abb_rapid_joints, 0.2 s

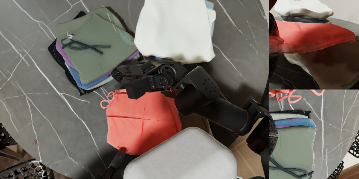R joints -20 -26 43 -122 32 33 56, 444 48 174, 40 65 -65, 84 3 54, 0. L joints 68 66 -18 -146 -80 22 3, 172 89 152, 63 -64 -44, -31 32 -90, 29. Camera 158 50 1098, 22 -6 -97, -26 -96 0
T_ROB_R: MoveAbsJ [-19.9,-26.4,42.6,-121.6,32.2,33.2,55.7], vmax, fine, tool0;
T_ROB_R: g_MoveTo 0.0;
T_ROB_L: MoveAbsJ [68.1,66.0,-17.9,-145.9,-80.3,21.6,2.7], vmax, fine, tool0;
T_ROB_L: g_MoveTo 28.6;

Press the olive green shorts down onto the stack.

T_ROB_R: MoveAbsJ [-19.7,-28.6,40.1,-128.5,32.1,36.9,59.8], vmax, fine, tool0;
T_ROB_R: g_MoveTo 40.7;
T_ROB_L: MoveAbsJ [54.5,58.8,-25.9,-143.5,-84.6,10.8,-4.9], vmax, fine, tool0;
T_ROB_L: g_MoveTo 0.0;
